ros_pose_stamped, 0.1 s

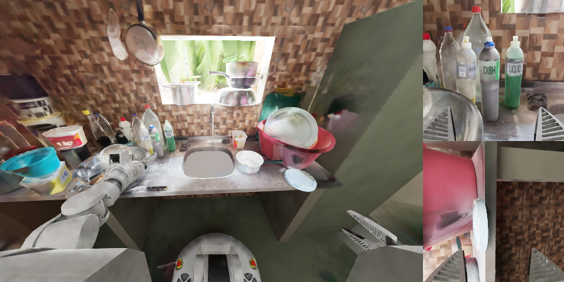R 128 -532 149, 95 17 -28, -27 -5 -96, 80. L 375 377 308, 97 12 -23, 12 -99 -1, 104. Base. Camera -117 27 678, 86 0 -50, 0 -100 0
right_pose: {position: {x: 0.1278, y: -0.5323, z: 0.1492}, orientation: {x: -0.612, y: 0.514, z: -0.385, w: 0.461}}
right_gripper: {position: 0.0801}
left_pose: {position: {x: 0.3750, y: 0.3770, z: 0.3077}, orientation: {x: -0.782, y: -0.046, z: -0.620, w: 0.040}}
left_gripper: {position: 0.1035}
base: {forward: 0.0000, left: 0.0000, turn_left: 0.000}

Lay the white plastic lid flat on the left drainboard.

left_pose: {position: {x: 0.3751, y: 0.3771, z: 0.3078}, orientation: {x: -0.782, y: -0.046, z: -0.620, w: 0.041}}
left_gripper: {position: 0.1037}
base: {forward: 0.0099, left: 0.0013, turn_left: 0.001}
